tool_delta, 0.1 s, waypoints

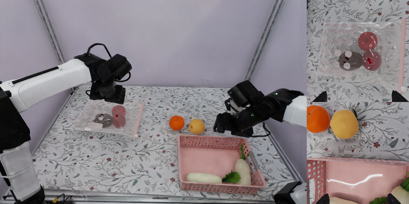R 268 504 423, -19 90 39, 98 22 -4, 69. L -190 442 548, -18 83 53, 98 22 -1, 80. Camera 668, -1 64 76, 100 1 0

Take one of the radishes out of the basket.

R473520489488499508496 L500501501500500501501
